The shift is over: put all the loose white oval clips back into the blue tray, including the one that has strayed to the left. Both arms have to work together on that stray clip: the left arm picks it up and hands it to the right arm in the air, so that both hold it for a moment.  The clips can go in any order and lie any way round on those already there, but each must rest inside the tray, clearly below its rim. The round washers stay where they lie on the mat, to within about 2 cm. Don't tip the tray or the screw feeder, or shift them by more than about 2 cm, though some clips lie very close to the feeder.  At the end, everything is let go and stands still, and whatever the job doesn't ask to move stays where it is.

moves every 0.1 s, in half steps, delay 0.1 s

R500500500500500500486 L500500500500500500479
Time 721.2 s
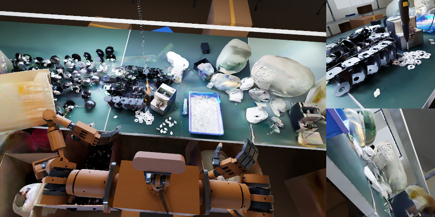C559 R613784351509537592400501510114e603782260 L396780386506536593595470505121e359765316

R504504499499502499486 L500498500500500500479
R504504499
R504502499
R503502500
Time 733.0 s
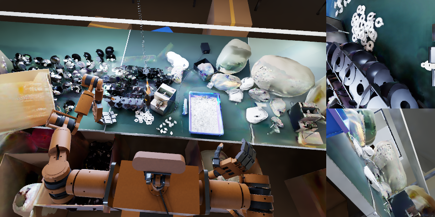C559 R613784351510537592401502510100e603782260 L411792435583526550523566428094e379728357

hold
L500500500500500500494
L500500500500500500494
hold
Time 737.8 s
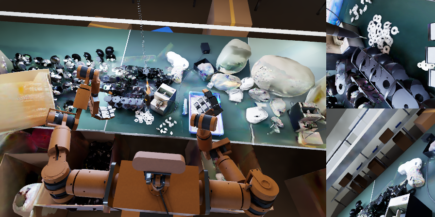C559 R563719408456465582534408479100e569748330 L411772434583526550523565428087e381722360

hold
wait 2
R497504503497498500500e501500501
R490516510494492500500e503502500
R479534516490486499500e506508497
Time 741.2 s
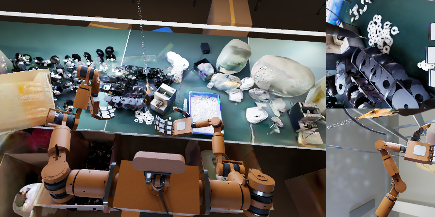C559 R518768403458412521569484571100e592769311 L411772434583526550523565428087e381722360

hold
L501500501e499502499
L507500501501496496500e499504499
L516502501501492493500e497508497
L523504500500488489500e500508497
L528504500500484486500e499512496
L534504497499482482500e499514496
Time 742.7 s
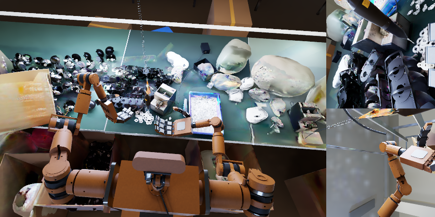C559 R518768403458412521569484571100e592769311 L430772430552507585577538450087e381731357

L531496469475468475500e500520492
L528494463472470477500e501520490
L525494460470472479500e500520489
L524492459469474480500e499520490
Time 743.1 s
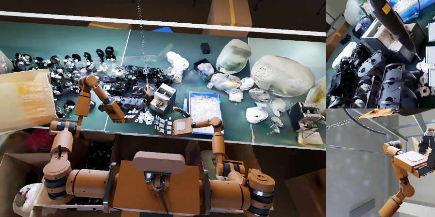C559 R518768403458412521569484571100e592769311 L436772423531518593593515466087e381735355

L521490456467476482500e500520489
L517490455469480483500e499520490
L514490455470482484500e497518489
L511488458470484484500e499516490
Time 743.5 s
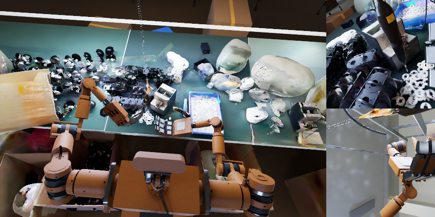C559 R518768403458412521569484571100e592769311 L439770414518538591598497482087e380739353

L511486460472488486500e501512493
L508488463476490490500e500510494
L506488469479492493500e500510494
L504490476483496494500e501506496
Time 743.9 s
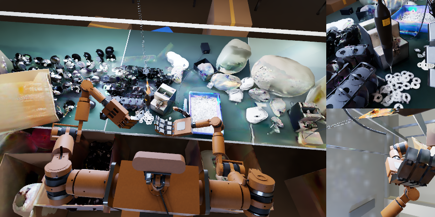C559 R518768403458412521569484571100e592769311 L441767405513554583599486493087e380742351

L503494483489498494500e500504497
L501496490493498496500e500504497
L501498496e501502499
hold
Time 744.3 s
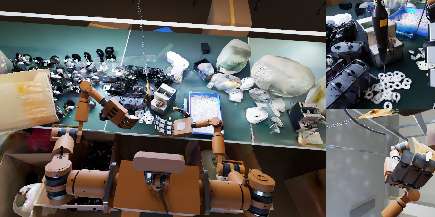C559 R518768403458412521569484571100e592769311 L441766402513560579598483496087e380743350

hold
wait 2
L506504500496496499500e504504499
L521510496484488496500e511512494
L541518487470480490500e520524489
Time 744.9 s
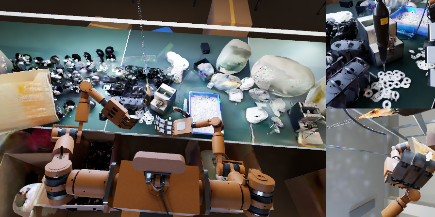C559 R518768403458412521569484571100e592769311 L442767402511563577598482500087e381745350

L558524482458472483500e528536480
L566524476445468479500e535544473
L573520472433466479500e540546469
L575514470426466477500e541546465
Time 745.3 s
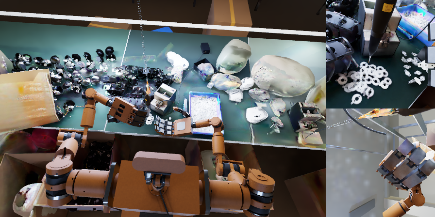C559 R518768403458412521569484571100e592769311 L454771397506586551593476529087e387752345

L571508472425470476500e541546462
L561502476429474475500e538540462
L548496483438478477500e532534465
L533494490452486483500e524524473
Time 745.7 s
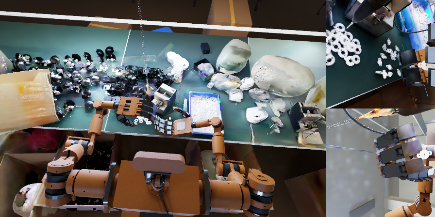C559 R518768403458412521569484571100e592769311 L468773392516599502580486559087e395760338

L520498494470492490500e514512486
L507500499489496497500e506506494
hold
hold
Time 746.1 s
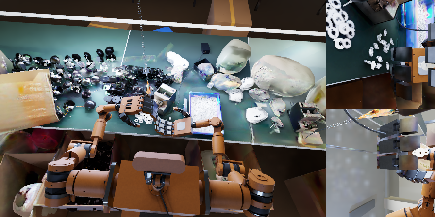C559 R518768403458412521569484571100e592769311 L471772391522596484576493565087e398763335

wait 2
R503496500 L500502500
R506492500 L500506500
R503494500 L500506500
R503494500500500500507 L500506500
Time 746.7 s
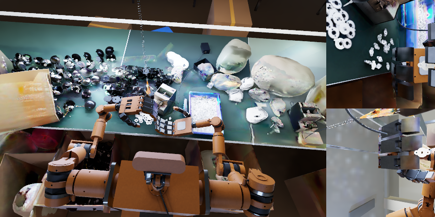C559 R518767403458412521569484571100e592769311 L471772391522596484576493565087e398763335

R504492499500500500507 L500506500
R504494499 L501506499
R504494501 L501504499
R503494500 L500504500
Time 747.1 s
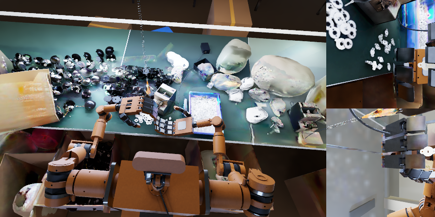C559 R519766403458412521569484571107e592769311 L471773391522596484575493565087e398763335

R503494500 L500506500
R503496500 L500504500
hold
R501496501500500500508 L500502500
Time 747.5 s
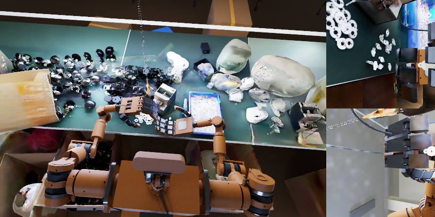C559 R519765402458412521569484571107e592769311 L471774391523596484575493565087e398763335

R501496501500500500508 L500504500
R501496499 L500504500
R501496499 L500504500
R503496500 L500504500
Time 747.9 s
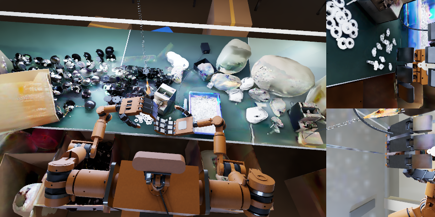C559 R520764403458412521569484571114e593769312 L471775391523596484575493565087e398763335

hold
L500504500
L501506499
L501506499
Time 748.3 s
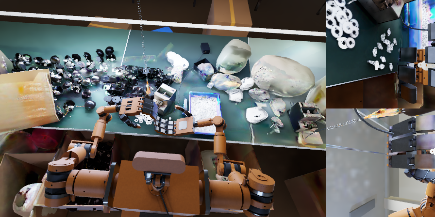C559 R520764402458412521569484571114e593769312 L471776391523596484575493565087e398763335

L500504500
hold
hold
hold
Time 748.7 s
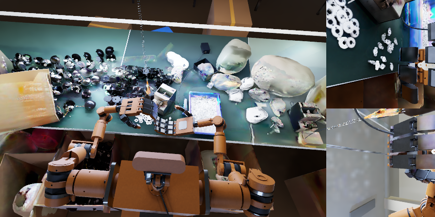C559 R520764402458412521569484571114e593769312 L471777391523596484575494565087e398763335

hold
L504504499
L507506499
L504504499
L500506500
L500508500
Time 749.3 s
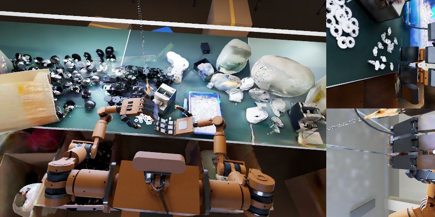C559 R520764403458412521569484571114e593769312 L472778390522596484575493565087e399764335

L500506500
L500506500
L500508500
L501506499
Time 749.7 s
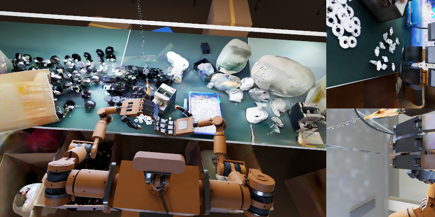C559 R520764403458412522569484571114e593769312 L472780390523596484575493566087e399764335

L501506499
L500506500
L500504500
L500504500
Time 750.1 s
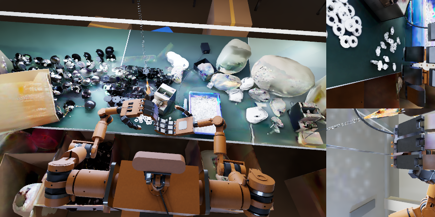C559 R520764402458412522569484571114e593769312 L472780390523596483575493566087e399763335

L500506500
L500506500
hold
L500504500
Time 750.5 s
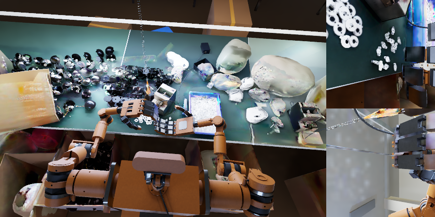C559 R520764402458412522569484571114e593769312 L472781390523596483575493566087e399763335

L500504500
L500504500
L500506500
L500506500
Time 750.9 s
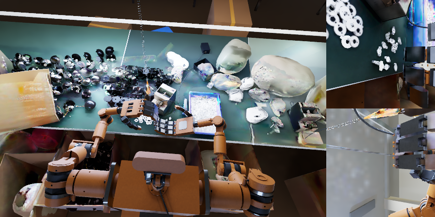C559 R520764402458412522569484571114e593769312 L472782390523596484575493565087e399763335

hold
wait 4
R497504500
R494508500
R494510500500500500493
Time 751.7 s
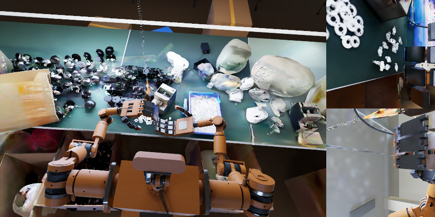C559 R520764402458412521569484571114e593769312 L472782390523596484575493565087e399763336

R496512501500500500493
R496512501
R493510501
R493510501500500500494
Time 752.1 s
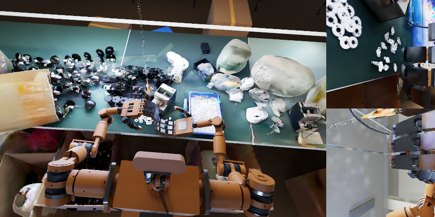C559 R519766403458412521569484571107e592769311 L473782391523596485575492565087e400763336

R493512501500500500494
R493510499
R493510501
R493510501500500500494 L496502499
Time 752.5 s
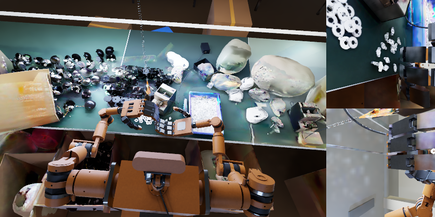C559 R518768403458412521569484571101e592769311 L473782391523596485575492565087e399763336

R494508500499500499494 L492504500
R494506500 L492506503501500499506
R493506501 L490506501501500499507
R493506501499500501494 L492506500500500500505
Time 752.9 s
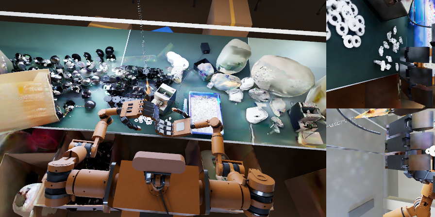C559 R516770403457412521568484571094e591769311 L471783390523596484575492565093e399763336

R493506501499500501494 L492506500
R494508500 L490506501
R494506500 L490506501
R496504501 L494504500
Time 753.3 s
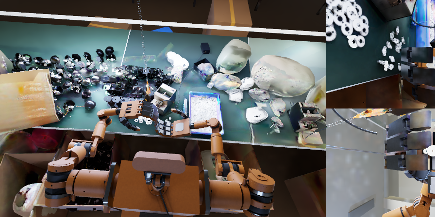C559 R515772403457412522568485571089e590769311 L469785390523596484575493565098e398762336

R496504501500500500495 L496504501500500500507
R496504501500500500495 L494504500500500500507
R496504501 L494504500
R496504501 L496504501
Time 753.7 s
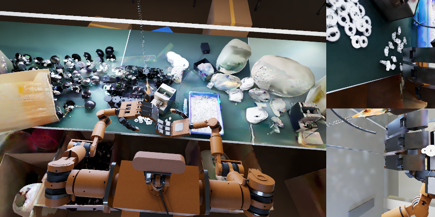C559 R514772403457412521568484571083e590769311 L468786390523596484575493565104e397762337

R497504500 L496504501
R497504500 L494504500
R497504500 L494504500
R496502501500500500494 L496504501500500500507
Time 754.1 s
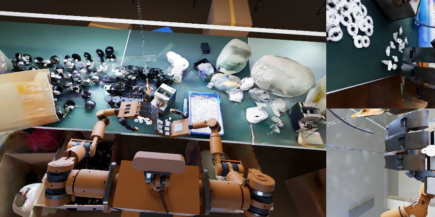C559 R513773403457412521568484571083e590769311 L467787390523596483576493565104e397762337

R496502501500500500494 L497502500500500500507
L497504500
R497502500 L496504501
R497504500 L497502500
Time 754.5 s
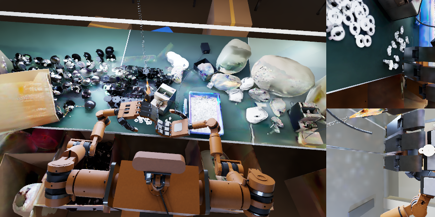C559 R513774403458412522568485571077e589769312 L466787390523596483576493565111e397761337

R497504500 L497504500
L496504501
R497502500 L496504501
R496502501 L497504500
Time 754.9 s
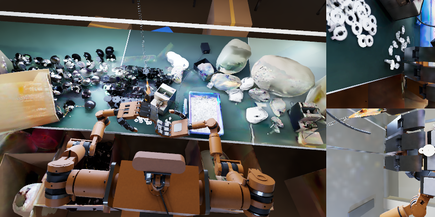C559 R512775403458412522568485571077e589769312 L466788390523596483576493565111e397761338

R497502500 L497504500
hold
hold
hold
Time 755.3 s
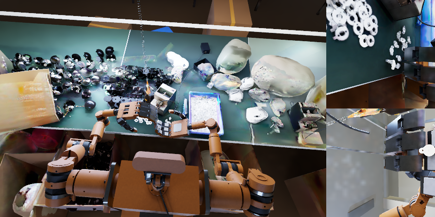C559 R512775403458412522568485571077e589769312 L465788390523596483576493565111e396761338

hold
L497488500
L496476501
L496482501
L493482501
L489478500
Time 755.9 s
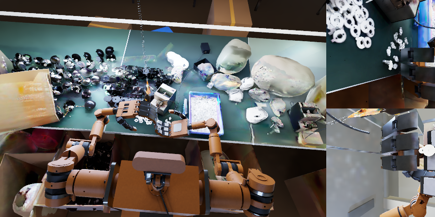C559 R512775403458412522568485571076e589769312 L465784391523596484576493565111e395761337

L487476501
L489480503
L486480503
L484478501
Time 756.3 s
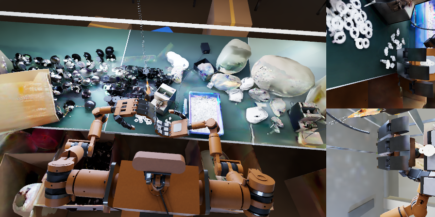C559 R512775403458412522568485571076e589769312 L462780391523596484576493565111e394762337

L484478501
L483478503
L482478501
L484478501
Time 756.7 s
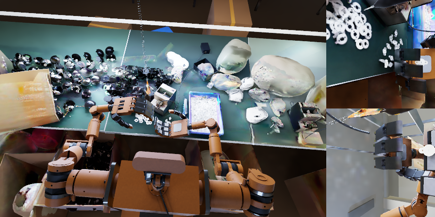C559 R512775403458412522568485571076e589769312 L458775391523596484576493565111e392762336

L492488503
hold
hold
hold
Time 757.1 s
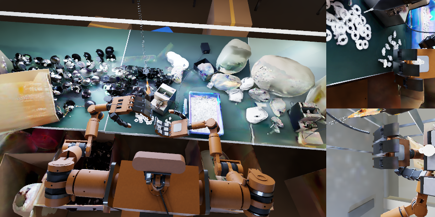C559 R512775403458412522568485571076e589769312 L457773391523596484576493565111e391762336

hold
R497498497504498499500e500500500
R492488492516492493500e501496507
R483478483530486484500e504492516
R477474475544478476500e506488523
R476476465554470469500e507482530
